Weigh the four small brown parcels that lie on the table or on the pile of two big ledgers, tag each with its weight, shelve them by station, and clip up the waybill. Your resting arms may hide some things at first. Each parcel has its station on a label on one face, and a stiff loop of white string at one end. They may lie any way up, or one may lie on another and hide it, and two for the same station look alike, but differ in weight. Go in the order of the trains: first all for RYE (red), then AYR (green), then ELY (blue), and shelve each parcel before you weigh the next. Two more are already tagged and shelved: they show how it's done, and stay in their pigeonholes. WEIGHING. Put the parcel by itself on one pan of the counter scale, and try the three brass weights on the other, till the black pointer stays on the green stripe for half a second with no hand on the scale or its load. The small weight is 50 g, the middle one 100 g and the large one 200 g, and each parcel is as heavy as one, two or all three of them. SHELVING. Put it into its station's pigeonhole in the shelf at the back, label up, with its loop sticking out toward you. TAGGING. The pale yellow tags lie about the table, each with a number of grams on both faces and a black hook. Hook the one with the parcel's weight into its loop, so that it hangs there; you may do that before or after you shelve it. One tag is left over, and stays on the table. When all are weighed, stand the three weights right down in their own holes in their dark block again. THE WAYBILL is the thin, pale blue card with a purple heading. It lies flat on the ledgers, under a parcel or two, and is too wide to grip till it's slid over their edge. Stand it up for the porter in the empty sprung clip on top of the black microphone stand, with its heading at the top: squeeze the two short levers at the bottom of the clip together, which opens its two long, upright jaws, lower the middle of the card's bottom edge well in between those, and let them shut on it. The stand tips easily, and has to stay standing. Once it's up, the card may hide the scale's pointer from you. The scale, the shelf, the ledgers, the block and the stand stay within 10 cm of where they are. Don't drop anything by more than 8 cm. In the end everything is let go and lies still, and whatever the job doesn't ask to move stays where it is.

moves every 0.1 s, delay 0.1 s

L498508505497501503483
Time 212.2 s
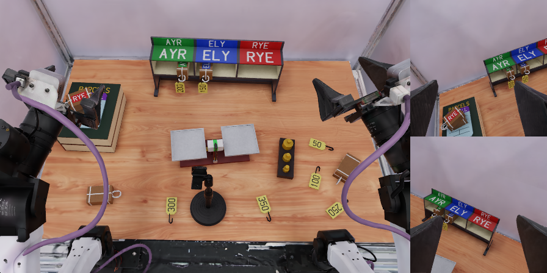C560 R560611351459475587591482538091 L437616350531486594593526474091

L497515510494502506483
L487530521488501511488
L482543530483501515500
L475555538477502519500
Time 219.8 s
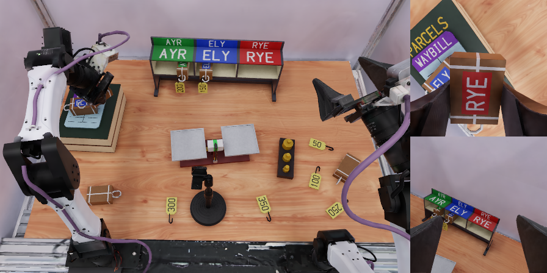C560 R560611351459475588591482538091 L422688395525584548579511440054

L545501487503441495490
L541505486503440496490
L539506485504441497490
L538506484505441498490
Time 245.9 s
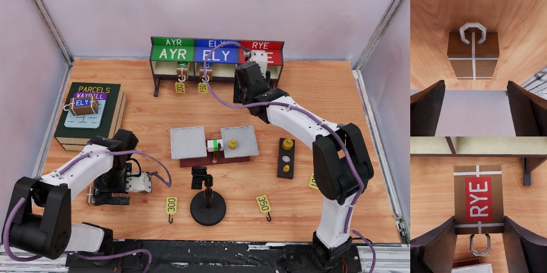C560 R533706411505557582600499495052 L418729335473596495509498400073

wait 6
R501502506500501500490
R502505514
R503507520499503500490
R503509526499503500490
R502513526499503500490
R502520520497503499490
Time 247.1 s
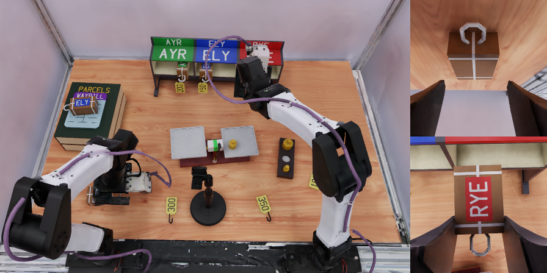C560 R534704416506555583600501492052 L418729335473596495509498400073

R501520513496502498490
R500516510497501499490
R500513506497501499490
R501513505497501499490
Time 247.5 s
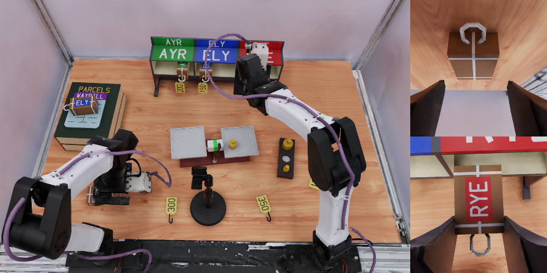C560 R534706419507555583600501491052 L418729335473596495509498400073

R501513505497501499490
R501513505497501499490
R501512503497501499490
R501511501497501499490
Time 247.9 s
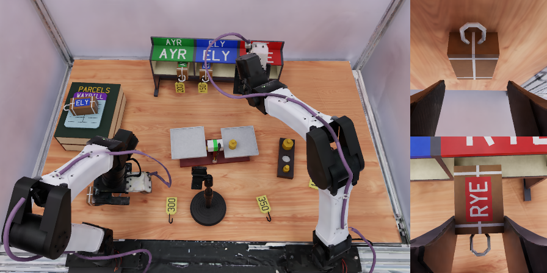C560 R534707420507556583600501491052 L418729335473596495509498400073

R501506499
hold
hold
R500498500
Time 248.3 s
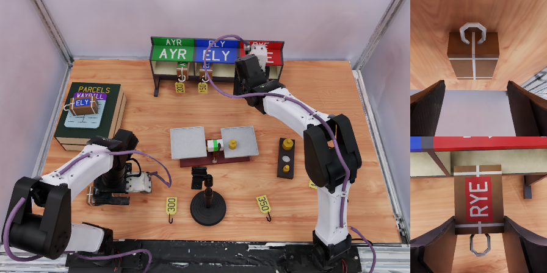C560 R534709420508558581600499491052 L418729335473596495509498400073

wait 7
R500500502
R500500504
R500502506
R501504508
R502509510
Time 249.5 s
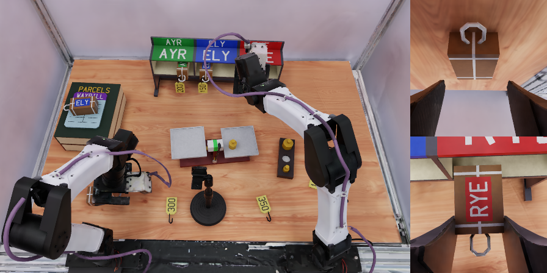C560 R534708421508557582600500491052 L418729335474596496509498400073

R502512512
R501512516499499498490
R501510518
R500507520
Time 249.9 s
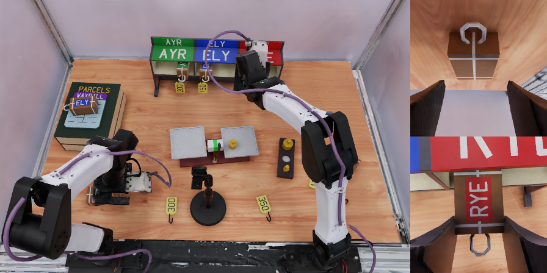C560 R535709425509556582599500489052 L418729335474596496509498400073

R500507520498497498490
R500506519498497498490
R500508517498497498490
R500512511498497498490
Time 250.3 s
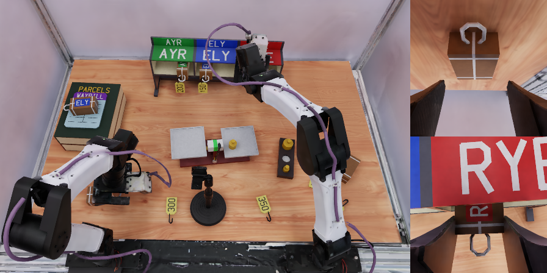C560 R535709432510555583599501487052 L418729335474596496509498400073

R499514508497496498490
R498514503497496498490
R497510502498496498490
R498507500498496498490
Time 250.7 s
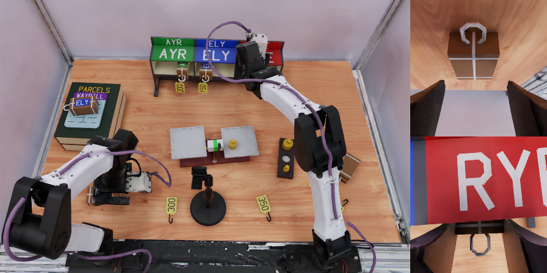C560 R536711435510556582599501487052 L418729335474596496509498400073

R498506500499496498490
R498506500499497498490
R498506500499497498490
R498506500499497499490
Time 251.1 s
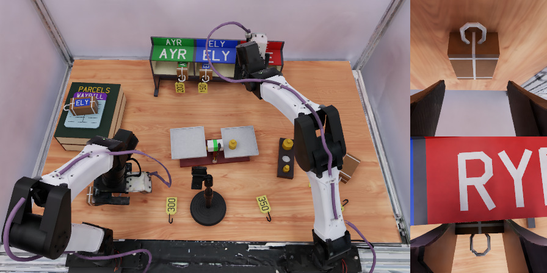C560 R536711435510556582599500488052 L418729335474596496509498400073

R498505500
R498505500
R500504500
R500502501
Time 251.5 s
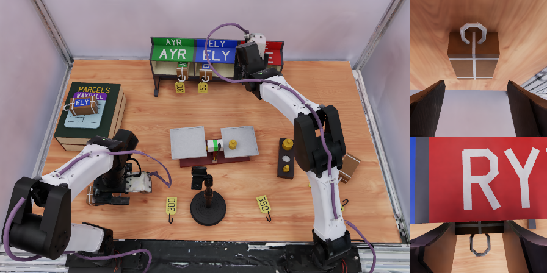C560 R535712435508557582600499491052 L418729335474596496509498400073

hold
R501502500
R501502500
R501502499
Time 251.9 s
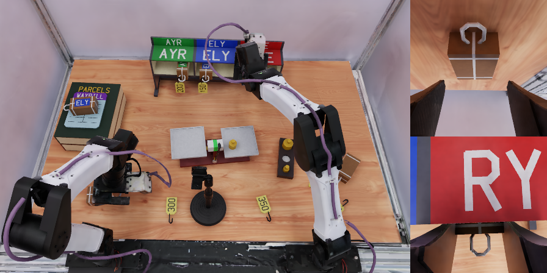C560 R535712435508556582600500491052 L418729335474596496509498400073

R501502499
R500502499
R500502499
R500502499
R500502499
R500502499499500500514
R500502499499500500506
R500502499
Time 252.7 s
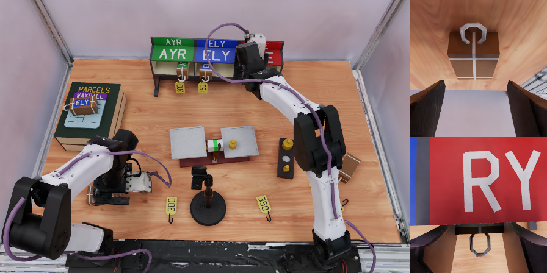C560 R535712435508556582600499491057 L418729335474596496509498400073

R499502498
R498502498
R499502498
R499502498
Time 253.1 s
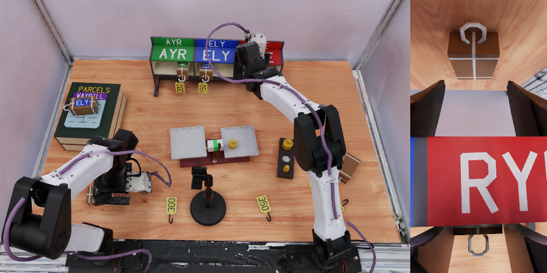C560 R536712436508556583600500491058 L418729335474596496509498400073

R496500490
R493498482501500500500
R495497470500501500500
R496488462
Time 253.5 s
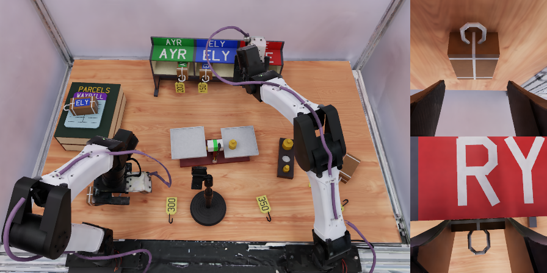C560 R536716433508559581600498491058 L418729335474596496509498400073

R497474456501502501500
R500461455503503502500
R512460450498505502500
R527471440491506501500
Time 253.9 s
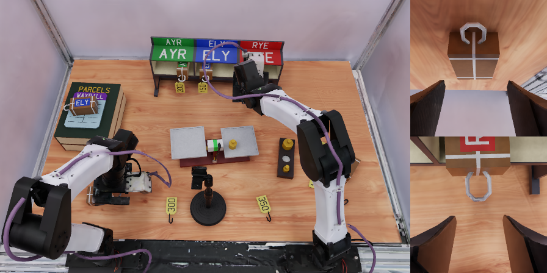C560 R535718418508563577600497492058 L418729335474596496509498400073

R540485432484508500494
R548497426478508500494
R553505419473508500500
R559509414468509500500
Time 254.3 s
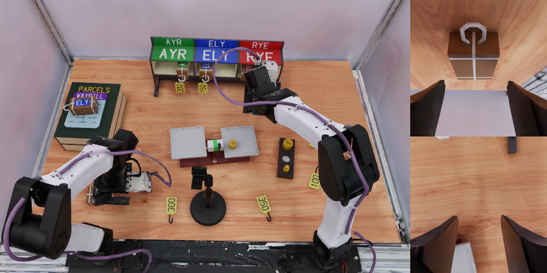C560 R544714400511573568599496488053 L418729335474596496509498400073

R558510414468509503500
R553509417470508505500
R551509420472508508500
R548509423474508509500
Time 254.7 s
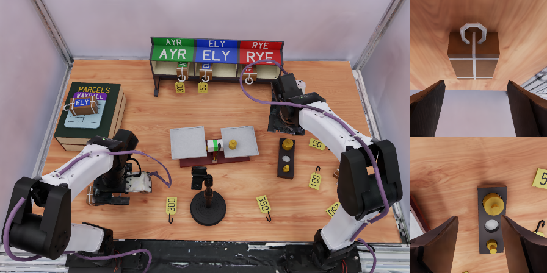C560 R562718379514589544598495479053 L418729335474596496509498400073

R547511429476508510500
R545514432478507510500
R539518442482505510500
R533520451485504509500
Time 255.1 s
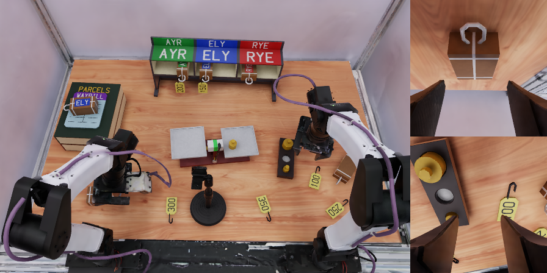C560 R579723361510597522594498466053 L418729335474596496509498400073

R519519465489501506500
R509517476492499504500
R501510487495497502500
R498505493497497502500
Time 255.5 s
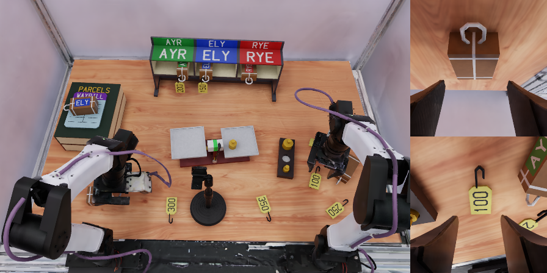C560 R586730351505599511592500460053 L418729335474596496509498400073

R499502495497498501500
R499501494497498501500
R499501493497498501500
R499500493497498501500
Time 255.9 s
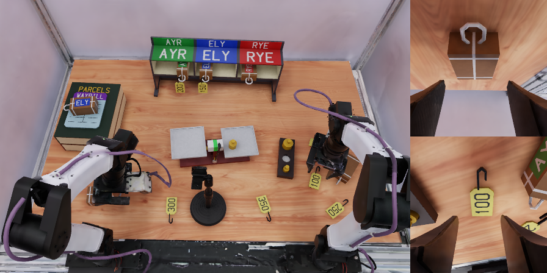C560 R586731351504599511592501461053 L418729335474596496509498400073

R499500493497498500500
R499500493497499500500
R499500493
R500500494
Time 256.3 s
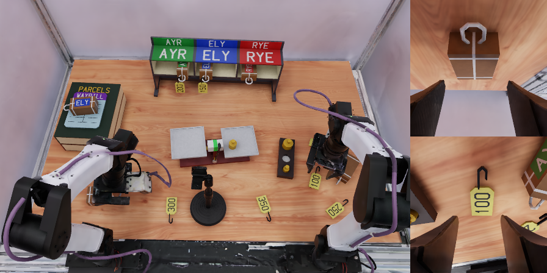C560 R586731351504599511592501462053 L418729335474596496509498400074

R500500495
R500500497
hold
hold
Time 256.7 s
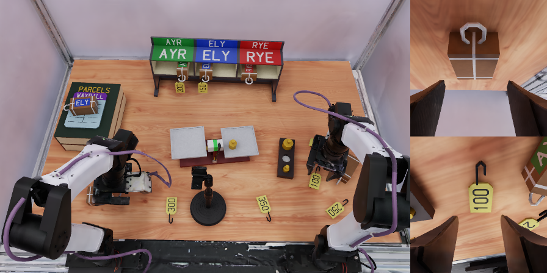C560 R586731349504600509592500462053 L418729335474596496509498400074

hold
hold
R502511505502499500500
R503521509504498499500
R502526506502498500500
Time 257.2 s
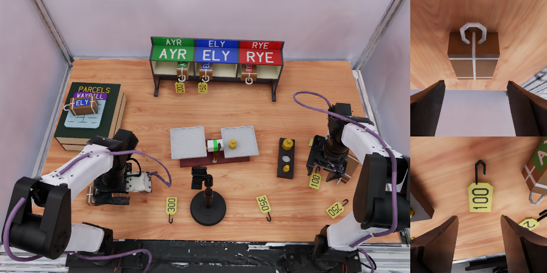C560 R586732349503600508593500462053 L418729335474596496509498400074

R501525504501499500500
R501515507
R501507509504500500500
R501505511505500500500
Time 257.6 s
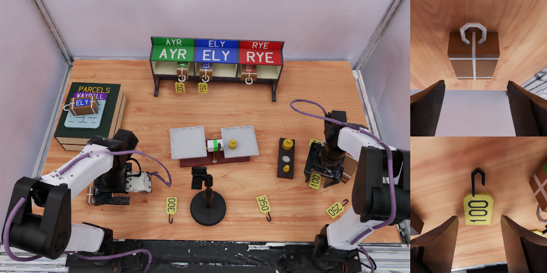C560 R586739347503600505593499463053 L418729335474596496509498400074

R501507509504500500500
R501510508503500500500
R501511507
R501509508
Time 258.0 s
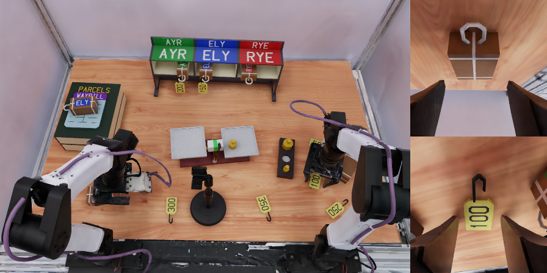C560 R586740347503600506593499463052 L418729335474596496509498400074

R501508507
R501508507
R501508507
R501508507503500499466
R501509507503500499466
R501508507503500499475
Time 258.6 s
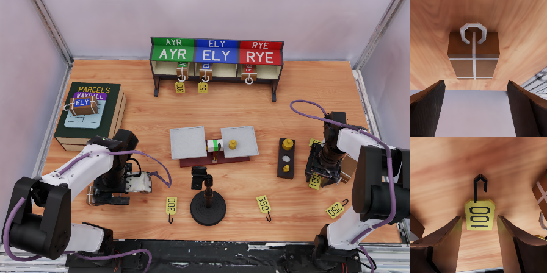C560 R586740348503600507593500464037 L418729335474596496509498400074

R502506507502501499488
R502506507502501499488
R502506506502501499488
R502506506
R502506506
R502506506
R502506507
R502505506
R502505506
R502505506
R502506506
R502506506
R502505506
R502505506
R502506506
R502506506
R502490505502500498490
R503476503502499497490
R497460516511496492490
R491445531521493488490
R475436556533489485490
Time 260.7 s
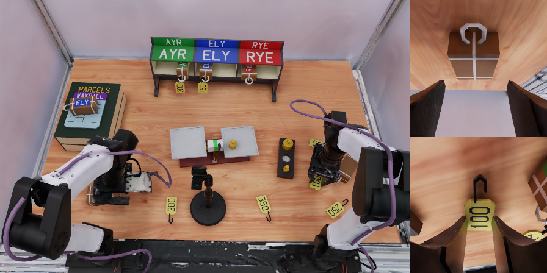C560 R585737347505600508594498465031 L418729335474596496509498400074

R462436572540488484490
R453444581544490486490
R449449585546492488490
R447450589549494492490
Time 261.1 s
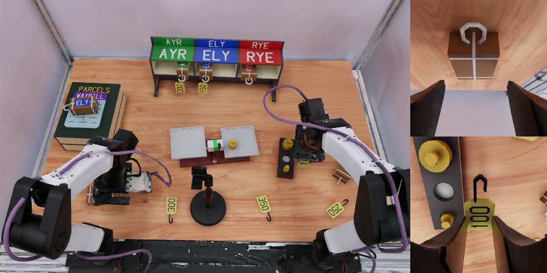C560 R573724363514591539598492483031 L418729335474596496509498400074

R445448592552495495490
R442450593552496498490
R441452590552496501490
R442456586550496503490
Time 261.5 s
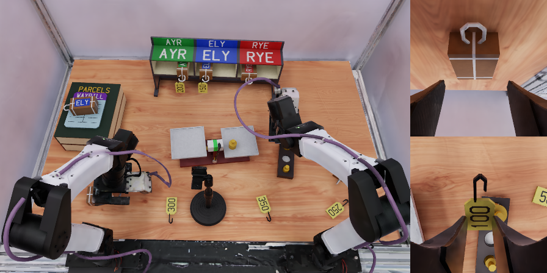C560 R556718383513568572599490492031 L418729335474596496509498400074

R444457583549496505490
R447464579545497507490
R447467576543497508490
R453471571538497509490
